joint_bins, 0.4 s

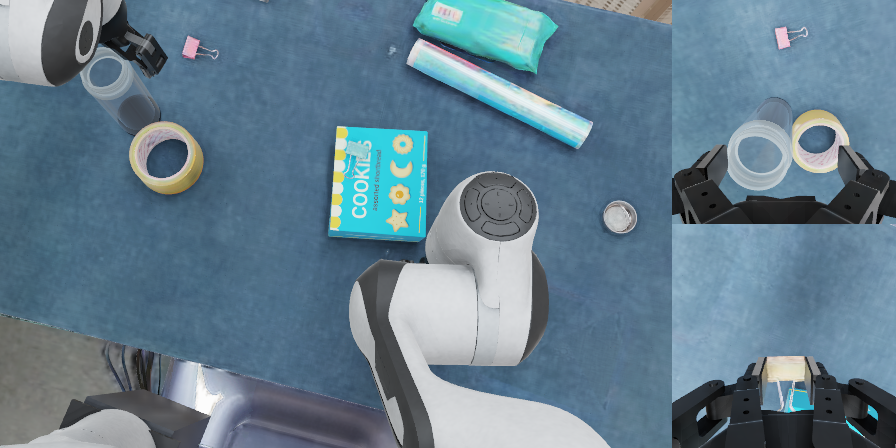R joints 2 -2 19 -147 1 141 126, 403 -98 130, -7 -2 -100, -48 88 1, 29. L joints 25 0 -10 -128 3 130 -25, 508 393 224, 1 4 -100, -12 -99 -4, 85. Camera 243 -6 1086, 18 7 -98, 36 -93 0

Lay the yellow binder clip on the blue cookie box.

133 153 127 161 116 118 141 1 132 131 134 131 129 128 141 255
